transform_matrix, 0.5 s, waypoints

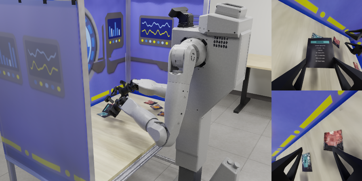R 705 -75 94, 78 15 -60, -29 -78 -56, 88. L 570 121 85, 77 -31 -56, 2 -86 50, 75. Camera -612 1464 884, 55 -76 -34, -81 -59 0
right matrix: 0.551 -0.286 0.784 0.705 -0.612 -0.777 0.147 -0.075 0.567 -0.561 -0.603 0.094; gripper: 0.088
left matrix: 0.643 0.017 0.765 0.570 0.394 -0.864 -0.312 0.121 0.656 0.503 -0.563 0.085; gripper: 0.075

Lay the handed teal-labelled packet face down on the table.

right matrix: 0.565 -0.406 0.718 0.731 -0.376 -0.901 -0.215 -0.078 0.734 -0.149 -0.662 0.072; gripper: 0.090
left matrix: 0.646 0.009 0.763 0.546 0.083 -0.995 -0.059 0.164 0.758 0.101 -0.644 0.051; gripper: 0.068
